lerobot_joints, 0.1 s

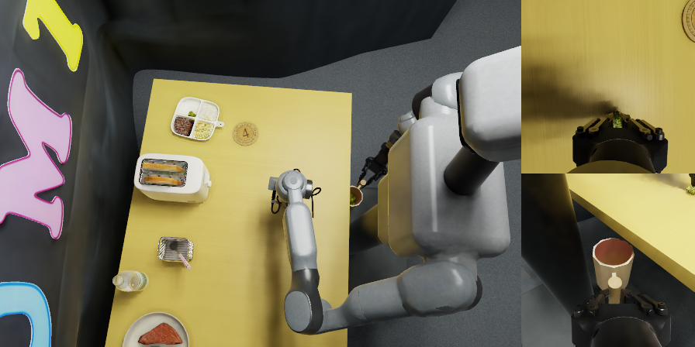R joints 51 -67 -145 102 -14 19 -29, 38 -169 -84, 40 58 -71, 82 -57 0, 22. L joints 9 -73 60 -92 -138 16 -68, 325 -111 13, 2 -24 -97, -5 -97 24, 15. Camera 391 251 1391, 3 -28 -96, -100 -9 0
{"right_j1.pos": 50.9, "right_j2.pos": -66.9, "right_j3.pos": -145.4, "right_j4.pos": 102.1, "right_j5.pos": -13.6, "right_j6.pos": 18.7, "right_j7.pos": -29.2, "right_grip.pos": 25, "left_j1.pos": 9.1, "left_j2.pos": -73.2, "left_j3.pos": 60.2, "left_j4.pos": -92.1, "left_j5.pos": -138.3, "left_j6.pos": 15.6, "left_j7.pos": -68.4, "left_grip.pos": 17}

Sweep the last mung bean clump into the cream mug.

{"right_j1.pos": 50.9, "right_j2.pos": -66.9, "right_j3.pos": -145.4, "right_j4.pos": 102.1, "right_j5.pos": -13.6, "right_j6.pos": 18.7, "right_j7.pos": -29.2, "right_grip.pos": 0, "left_j1.pos": 10.4, "left_j2.pos": -73.0, "left_j3.pos": 60.8, "left_j4.pos": -94.7, "left_j5.pos": -139.8, "left_j6.pos": 13.9, "left_j7.pos": -70.5, "left_grip.pos": 18}
